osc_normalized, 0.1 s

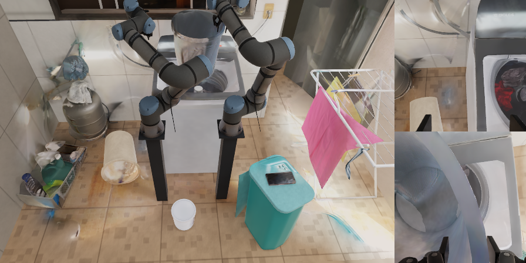R 424 -200 1289, 13 8 -99, -11 -99 -9, 47. L 376 302 1262, 48 -1 -88, -3 -100 -1, 88. Camera -1206 22 2107, 68 -3 -73, -3 -100 1

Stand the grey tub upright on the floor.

[0.000, 0.000, 0.000, 0.000, 0.000, 0.000, 0.84, 0.000, 0.000, 0.000, 0.000, 0.000, 0.000, -1.00]
